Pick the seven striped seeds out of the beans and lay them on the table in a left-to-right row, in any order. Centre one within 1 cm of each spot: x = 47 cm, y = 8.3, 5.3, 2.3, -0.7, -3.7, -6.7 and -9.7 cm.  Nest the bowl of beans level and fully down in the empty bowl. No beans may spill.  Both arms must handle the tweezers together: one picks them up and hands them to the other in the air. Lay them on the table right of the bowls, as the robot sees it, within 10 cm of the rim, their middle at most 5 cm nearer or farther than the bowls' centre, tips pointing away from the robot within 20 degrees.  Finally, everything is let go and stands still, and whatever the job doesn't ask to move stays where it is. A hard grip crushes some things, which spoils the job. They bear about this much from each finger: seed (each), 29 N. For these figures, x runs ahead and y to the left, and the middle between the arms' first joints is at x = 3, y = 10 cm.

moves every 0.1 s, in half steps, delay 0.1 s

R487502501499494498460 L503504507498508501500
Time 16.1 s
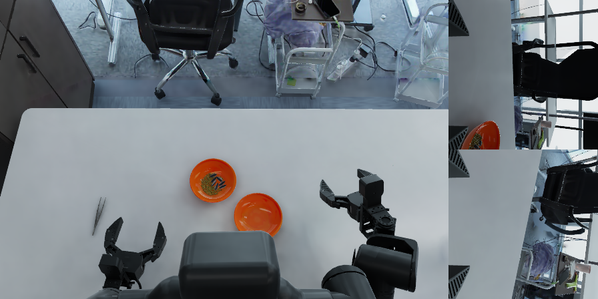C565 R584756350480558579596496527108e580744224 L442761321514528595599498486108e427710183

R475504502497488497460 L508506514497516503500
R454510504493476494460 L513508532499532507500e394522543
R438514506492466490460 L517514543497542508500e370530563
R428516508493460488460e581472530 L519518548494550511500
R421516508493458488461e582470542 L518518551493550509500
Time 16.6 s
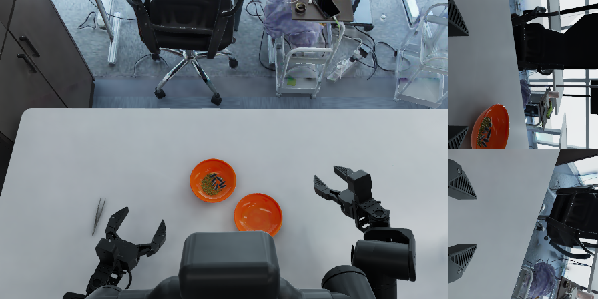C565 R574758351469563571589493545056e589741228 L446765327537532587592499461108e409715193

R423518507490458487474 L516516556496550510500
R421514508490458487488 L516518556496552510500
R424514509490460487500 L516516556496552510500
R422514510491458489500 L514518557496550510500
R422514510493458488500 L518520555495550509500
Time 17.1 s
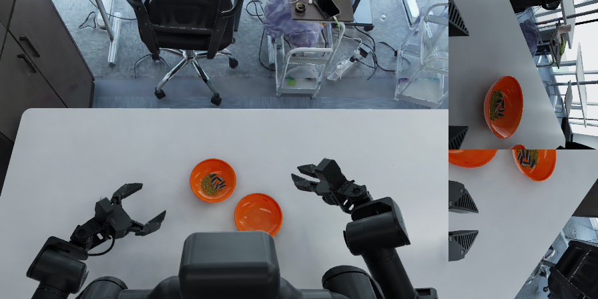C565 R554762352453572551566490575024e607734244 L452770339570541558563502422108e386723222

R424512509493458488500 L518522555495550509500
R423512507493458488500 L517518552495546509500
R425512513493460488500 L514516550497542508500
R425512511492458486500 L512510540498530505500
R425512513492458486500 L508504531499518503500
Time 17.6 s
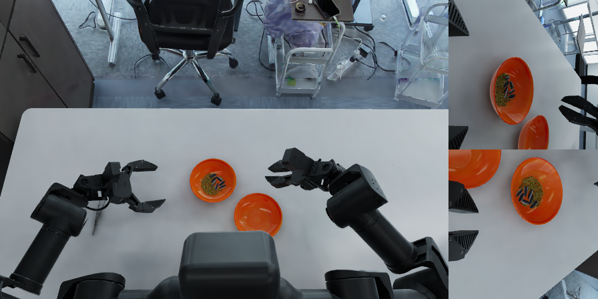C565 R534767353447581525533492594024e613726269 L456775349584549522525500403108e381727254

R425510513493458488500 L504502516498508501500
R424510514493460488500 L501500508
R428510514496462489500
R432508512496464491500
R454506508495476493500
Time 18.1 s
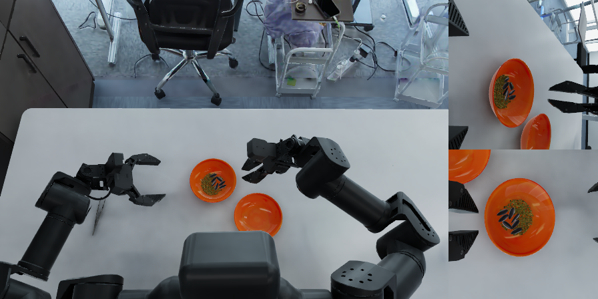C565 R516771355451587501497497600024e605721292 L457776352585550516519499402108e383729261

R469502508498486494500
R487500505499494496500
R494498500
hold
hold
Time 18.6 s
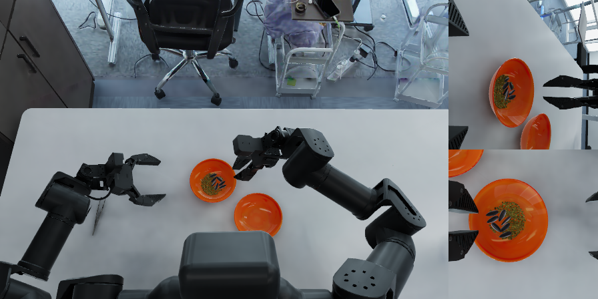C565 R510771356454589494488500599024e599720300 L457776352585550516519499402108e383729261

hold
R491500499501492502487
R483500496501484502487
R471500492500470500491
R459498490500460500500
R451498490499456503500
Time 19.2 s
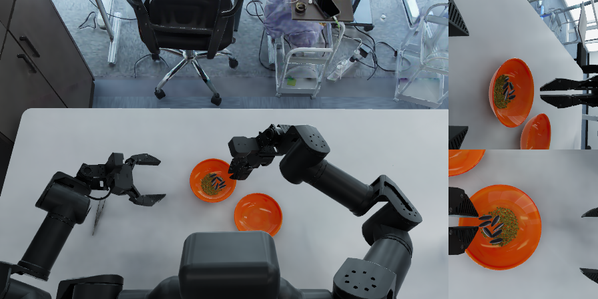C565 R506771354455588486471500596012e596719303 L457776352585550516519499402108e383729261

R449498491499452503500
R449500491501450502500
R449500491501450502500
R458510491499458503500e443476540
R464518495498466501500e448474536
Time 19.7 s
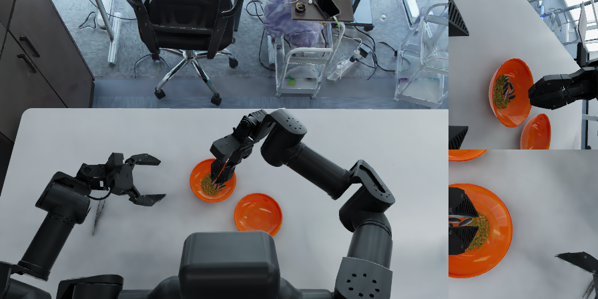C565 R493771350463587467433499574012e583717312 L457776352585550516519499402108e383729261

R484528502501482497500
R489532500
R500522500
R499510496
hold
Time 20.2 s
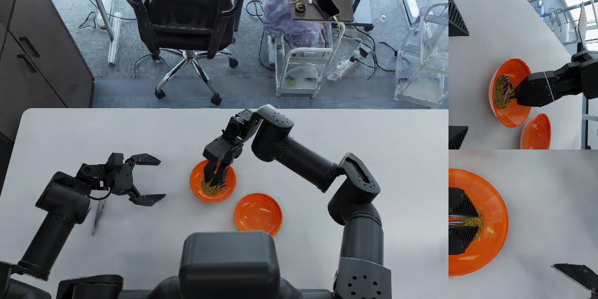C565 R489776350468587463425500566012e576715316 L457776352585550516519499402108e383729261

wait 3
R502514499
R502526499
R504534499
R501534497
R499526498e499494503
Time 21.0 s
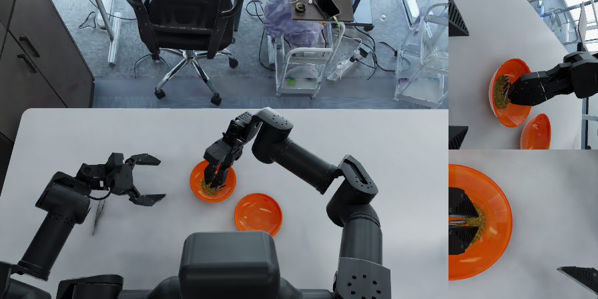C565 R490782350467587463425499566012e576716315 L457776352585550516519499402108e383729261

R499520498e500490506
R505510502
R504506505
R503504503500500500494
R503502503500500500494
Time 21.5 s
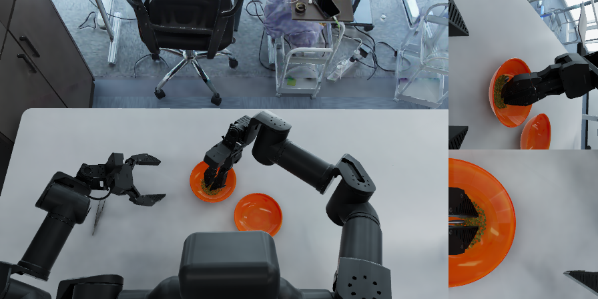C565 R489785350467587463424499565011e575716316 L457776352585550516519499402108e383729261

hold
hold
hold
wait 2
R501484502500504500500
R501470502
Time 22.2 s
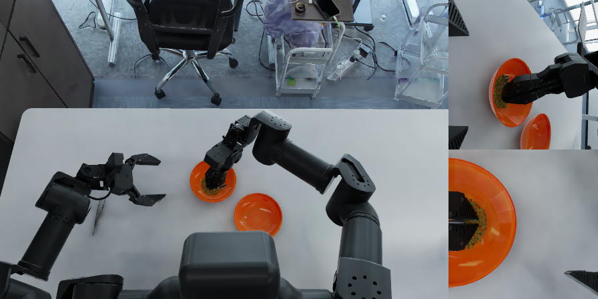C565 R489786350467587463424499565004e575716316 L457776352585550516519499402108e383729261

R499448503502520499500
R497434503502536499500
R510434503503542501500
R520444503502546499500
R545462505502548499500
